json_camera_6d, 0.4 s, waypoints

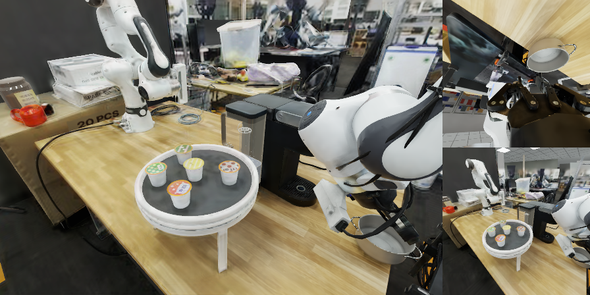R 400 181 466, 68 71 20, 15 -40 91, 44. Camera 527, -2 -87 -50
{"arm": {"position": [0.400, 0.181, 0.466], "rotation": [-0.722, 0.582, 0.374, 0.148, -0.398, 0.905], "gripper": 0.044}}

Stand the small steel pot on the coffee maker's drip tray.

{"arm": {"position": [0.397, 0.211, 0.482], "rotation": [-0.649, 0.512, 0.562, 0.280, -0.526, 0.803], "gripper": 0.045}}
